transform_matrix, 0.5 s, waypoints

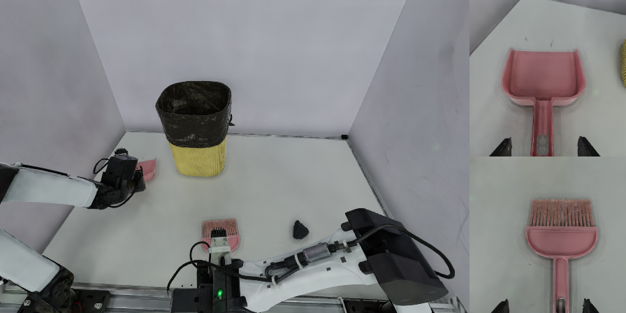R 90 30 89, 74 16 -65, 15 -99 -7, 55. L 367 355 93, 79 25 -57, 31 -95 1, 56. Camera -161 -12 682, 75 1 -66, 3 -100 2
right matrix: 0.656 0.154 0.739 0.090 0.047 -0.985 0.163 0.030 0.753 -0.073 -0.654 0.089; gripper: 0.055
left matrix: 0.536 0.309 0.785 0.367 0.186 -0.951 0.248 0.355 0.823 0.013 -0.567 0.093; gripper: 0.056

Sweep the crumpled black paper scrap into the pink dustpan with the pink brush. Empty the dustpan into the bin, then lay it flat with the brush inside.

right matrix: 0.617 0.140 0.774 0.099 0.111 -0.990 0.091 0.014 0.779 0.030 -0.627 0.076; gripper: 0.056
left matrix: 0.551 0.311 0.774 0.363 0.177 -0.950 0.256 0.356 0.815 -0.004 -0.579 0.089
